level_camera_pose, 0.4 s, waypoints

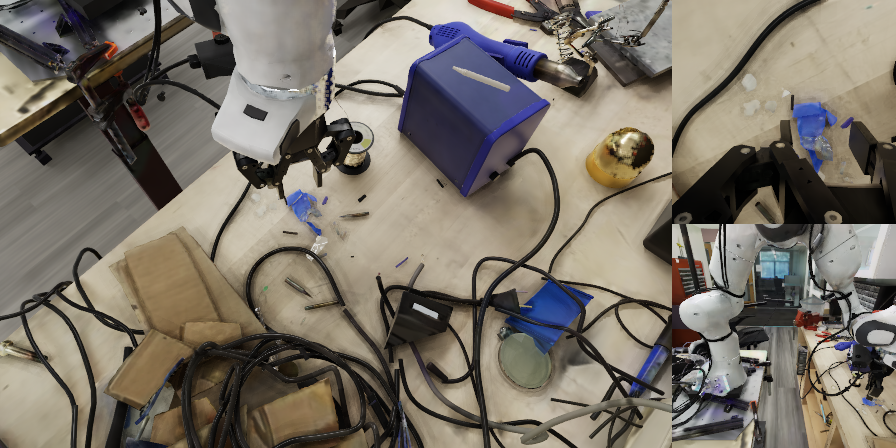R -49 501 311, -2 100 1, 94 2 33, 47. Camera 555, 0 89 45, 100 0 0
R488625328498600501594502533047

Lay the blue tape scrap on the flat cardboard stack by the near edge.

R489626325499600501594500534048
